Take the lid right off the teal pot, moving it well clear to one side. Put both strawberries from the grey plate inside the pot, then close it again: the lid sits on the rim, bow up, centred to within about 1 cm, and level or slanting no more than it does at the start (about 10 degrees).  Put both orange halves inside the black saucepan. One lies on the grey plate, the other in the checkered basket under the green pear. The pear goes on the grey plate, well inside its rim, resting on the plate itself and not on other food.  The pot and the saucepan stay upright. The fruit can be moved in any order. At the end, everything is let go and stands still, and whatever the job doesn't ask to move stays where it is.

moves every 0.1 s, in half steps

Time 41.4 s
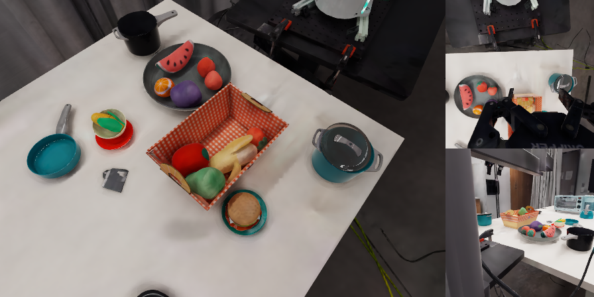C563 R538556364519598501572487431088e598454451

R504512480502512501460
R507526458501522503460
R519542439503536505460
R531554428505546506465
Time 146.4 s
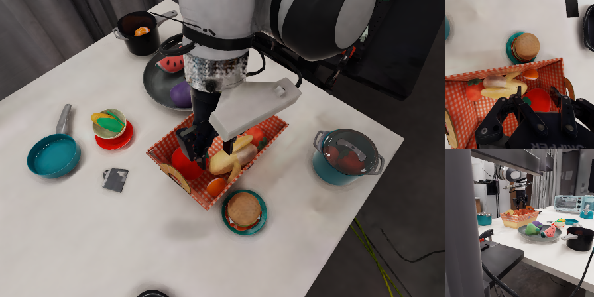C563 R496609300497595469423478440060e554477390

R501496503
R501496503
R503496503
R503498503
R503498503
R503498503
R503496503
R499512491
R494528479
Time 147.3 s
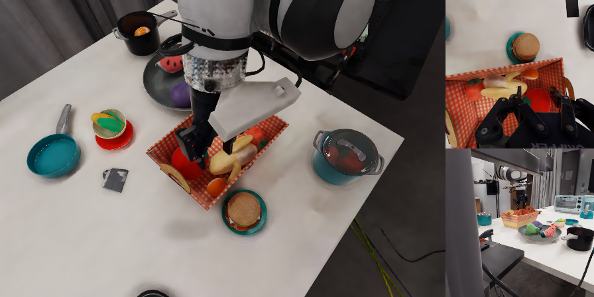C563 R496609299498595470423479440060e554477389

R492552472
R489572467
R488586465
R487586462
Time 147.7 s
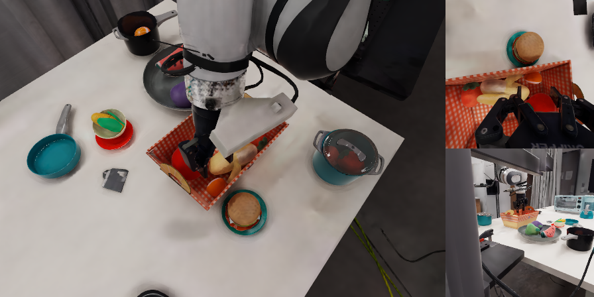C563 R497617297499596471423481439060e552481386

R486570464
R487560467
R489548469
R489540474
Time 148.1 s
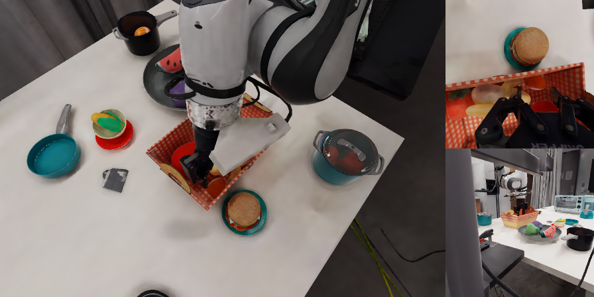C563 R496624295499596472423481439060e550488382

R491536476
R493534477
R493530477
R493524477
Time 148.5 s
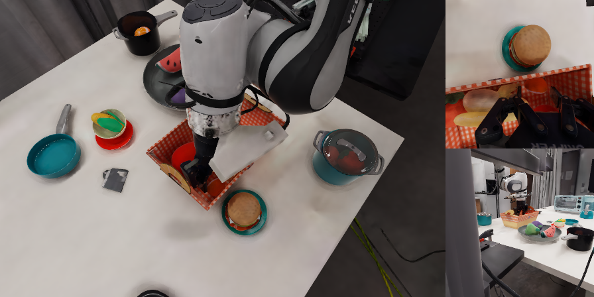C563 R496628294499596472423481438060e549490380

R495520484
R497514489
R500512492
R502510494
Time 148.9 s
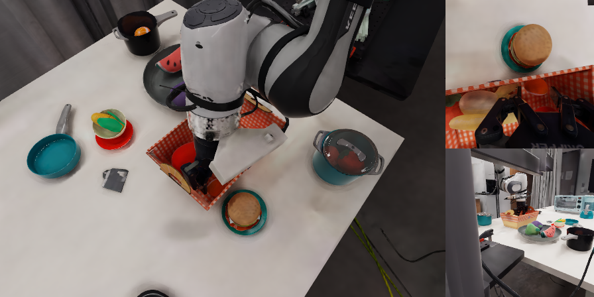C563 R496629294498596472424481439060e549491380

R501508496
R501508496
R501508496
R501508496
R501508496495500503460
R503508499496500501460
R502506501497500501460
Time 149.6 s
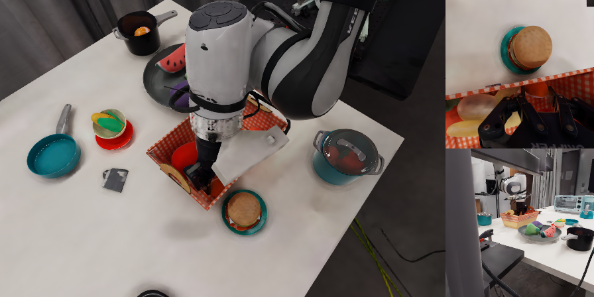C563 R496630293497595470423479439043e549492379

R499502502498500499460
R497500501500498500462
R497500501500498500464
R499500502500498500464
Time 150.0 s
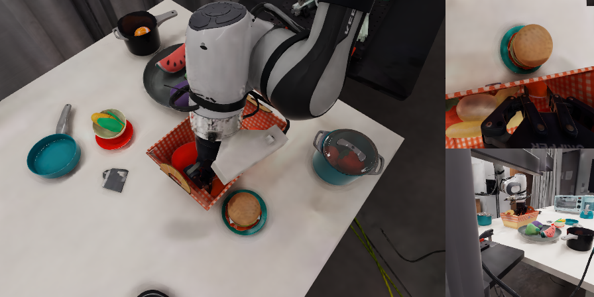C563 R496630293497595470423478439036e548492379

R500500500500498500464
hold
hold
hold
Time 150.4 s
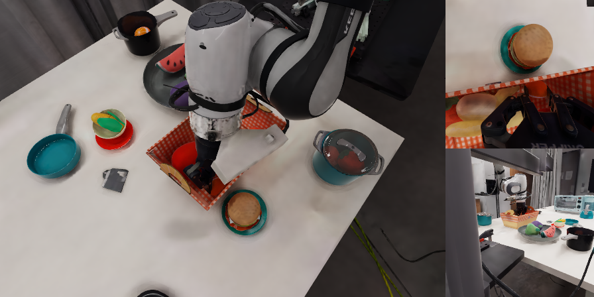C563 R496630293497595470424478439036e548492380

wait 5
R503480509
R506460521
R512432535
R518408550
R518390550
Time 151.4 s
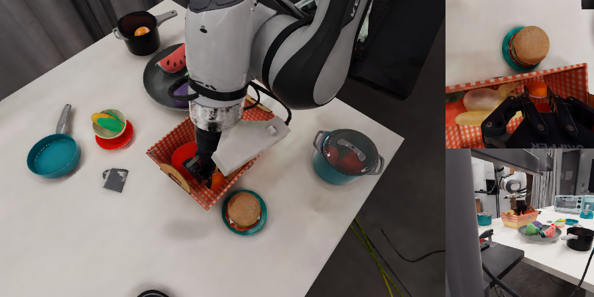C563 R496624295497595469424477439036e550487382

R519382548
R513380540
R505384537
R487406550505504497490
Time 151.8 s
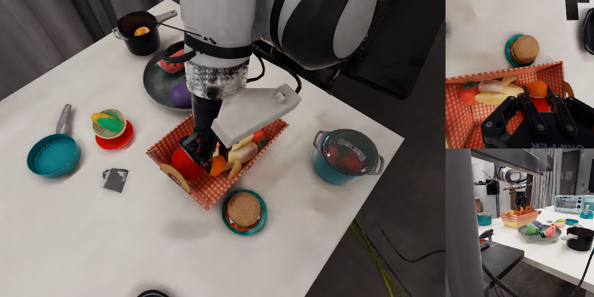C563 R496609298497595468424477439036e554477389

R474428565509506499490
R464456583511508497490
R461474593511508497490
R461484599511506497490
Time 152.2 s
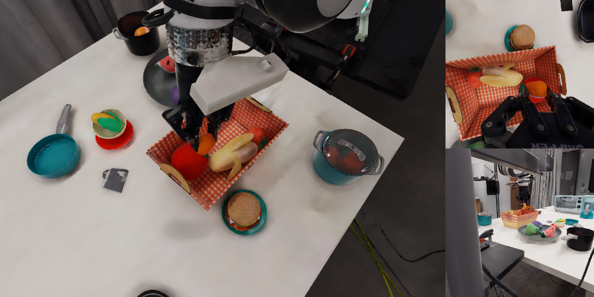C563 R490603307497595470422479441036e556473394

R460486601511506497490
R462484601511506497490
R462482601511504499490
R463482599511504499490
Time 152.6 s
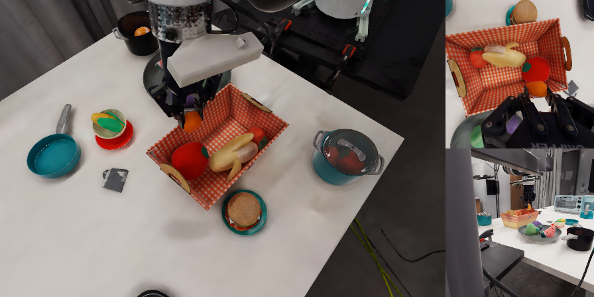C563 R483603320497597474419482443036e554471398

R463482599511504499490
R463484599511504497490
R463486598511504497490
R462486597511504497490
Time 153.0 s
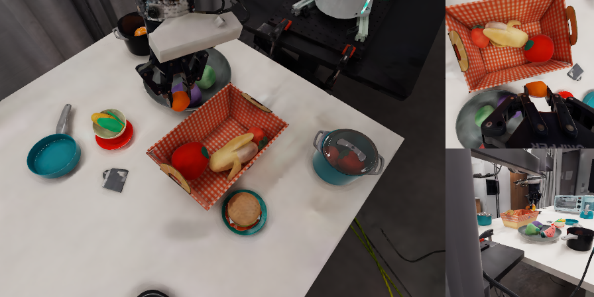C563 R476603332497597478418485445036e553470401

R462488597511504499490
R463488598511506499490
R463488599511506497490
R465488598509504497490
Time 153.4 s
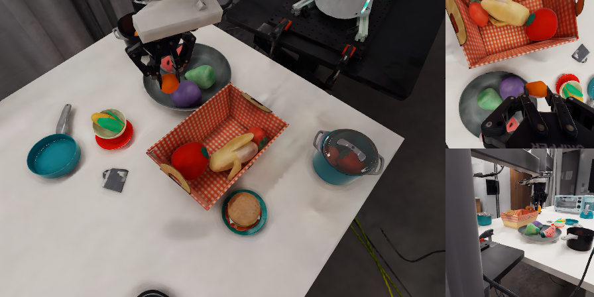C563 R469604345497598482416488448036e551469404

R463488598509504497490
R463488598509504497490
R463490598511504497490
R462490595511504497490
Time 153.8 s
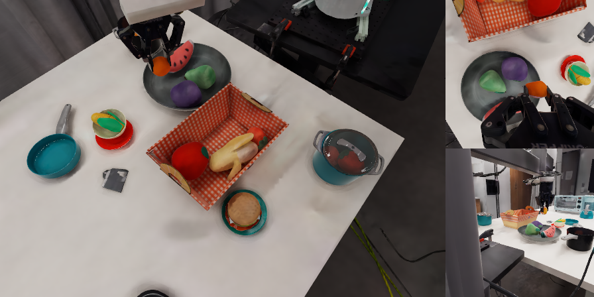C563 R462604358498599485414490450036e549469407

R460490594511506497490
R459490592509506497490
R456492593509506497490
R453494592509504499490
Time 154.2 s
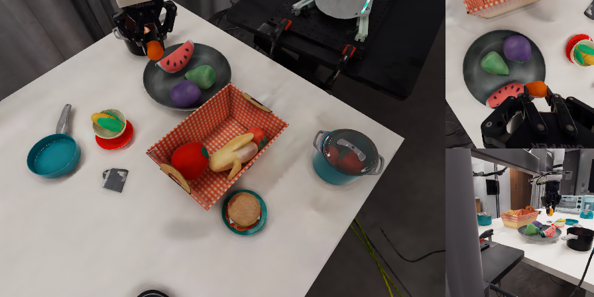C563 R457604372498599488412493453036e547469409

R451494592511504497490
R449498591511504497490
R446500588511504497490
R443504589511504497490
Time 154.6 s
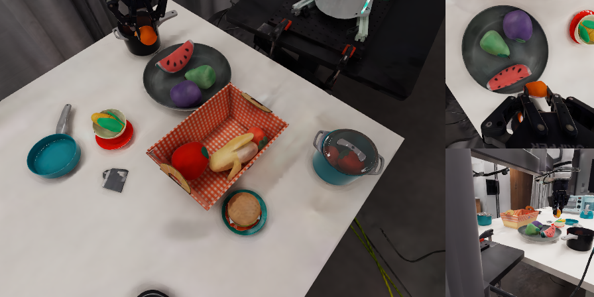C563 R451604384498600491411494455036e545470412

R443504589513504498490
R441504590513506498490
R441504590513506498490
R437510589512506495490
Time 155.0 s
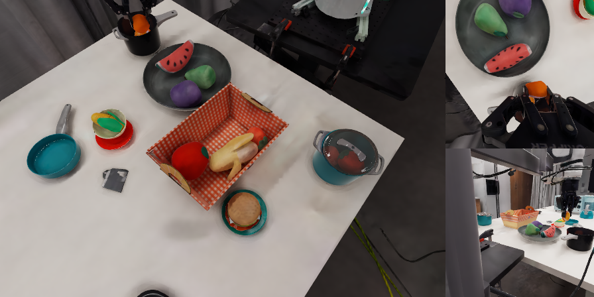C563 R444605397498600495409496458036e541472413

R435514589512504495490
R440532578511504497490
R448548568511502497490
R464562541509500497490
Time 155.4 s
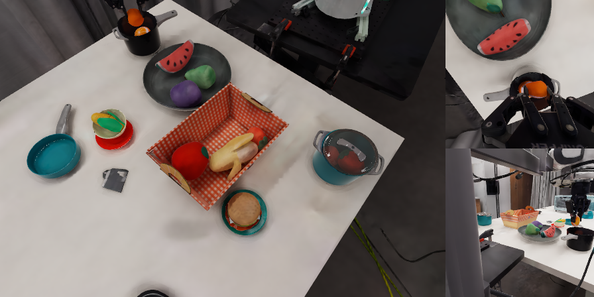C563 R438610408500600498408499460036e535477414

R475564521507500498490
R479558506
R480548496
R481536492
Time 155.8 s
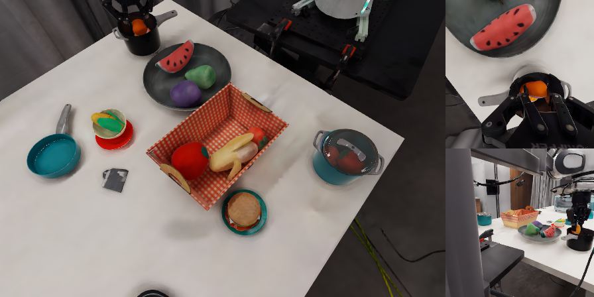C563 R438619409502600500408502460036e531482412

R481526494
R481520494
R480516496
R486510498
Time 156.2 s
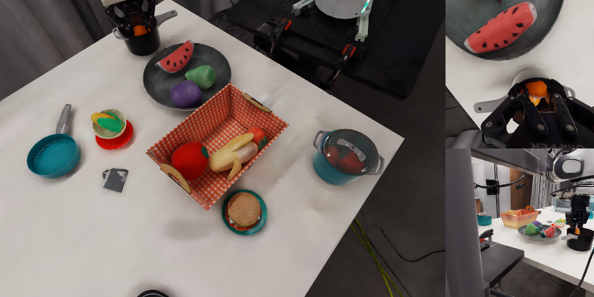C563 R438623408502600500408502460036e530484411

R489504501
R493500502
R497498503
R497496503
R497496503
R497496503
R495496503
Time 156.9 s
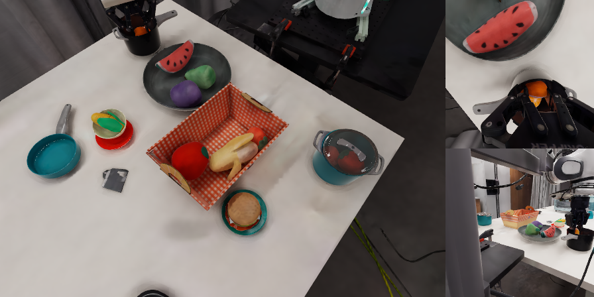C563 R438623408501600500408501460036e529484411

R495496503499500502515
R497496501499500502515
R499496502499500502515
R500496500499500502509
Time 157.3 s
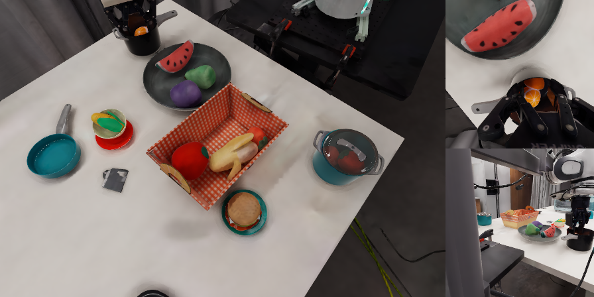C563 R437623409500600500408500460051e529484411

hold
R503496499
R503496499
R503496499
R503496499
R503496499
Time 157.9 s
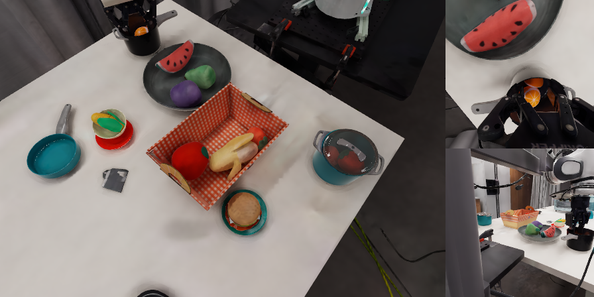C563 R437623409500600500408500460051e529484411

hold
hold
hold
hold
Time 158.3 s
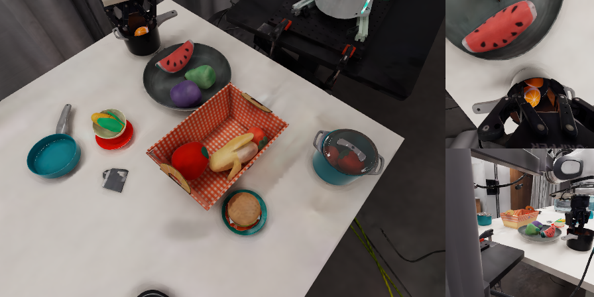C563 R438623408500600500408500460051e530483412

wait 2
R503482505
R507462511
R519426514500500500537
R530394518501500498537
R530366518503500497534
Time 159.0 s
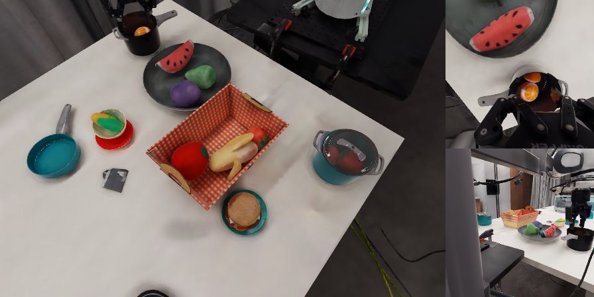C563 R438614409498600498408498460067e534479414

R529350513504498495525
R520348508506500495516
R513352506506502495507
R498382506508504496500
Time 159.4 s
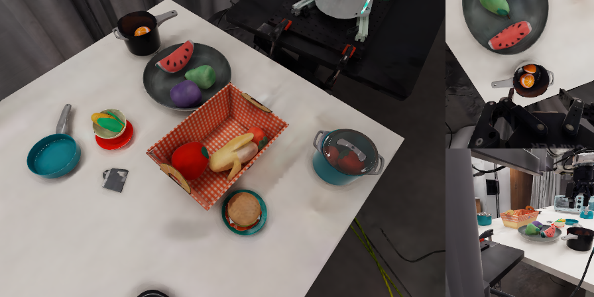C563 R439592409499600497409497458088e543469418

R484410503508506496500
R482450505508506496500
R483478507509506497500
R489498509512506495500
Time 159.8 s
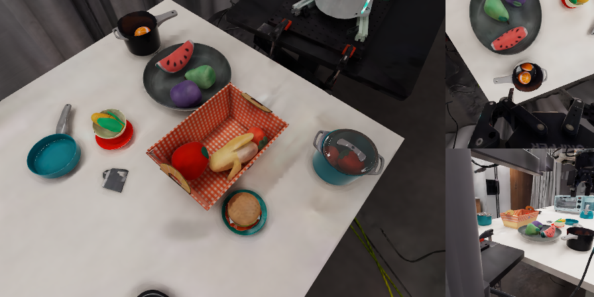C563 R438583409498600495409497458088e547466420

R493502510512506495500
R491502510512506495500
R491502510509506497500
R487502507509504497500
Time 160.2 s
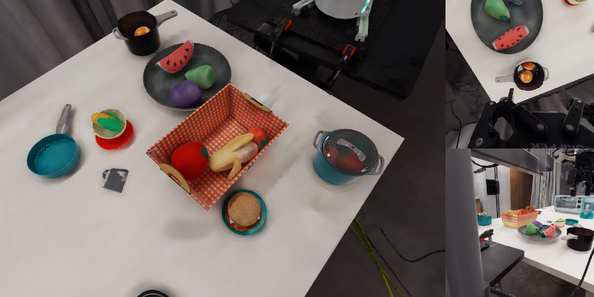C563 R438583410500600498409499459088e547466419

R488504505507502498500
R491504503
R495504503
hold
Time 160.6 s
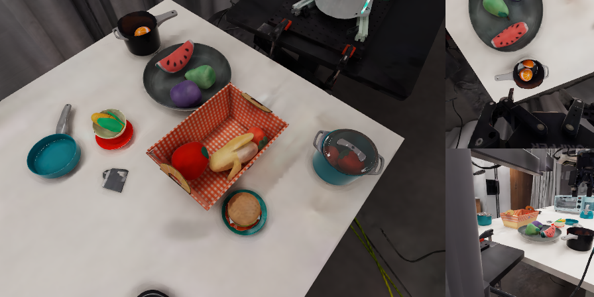C563 R437584410500600501408501460088e545468418

hold
R502496501
R503496499
R504498499
R504498499
R504498499
R504498499
R504498499
R504498499
R504498499
R504498499
R504498499
R504498499
R504500499
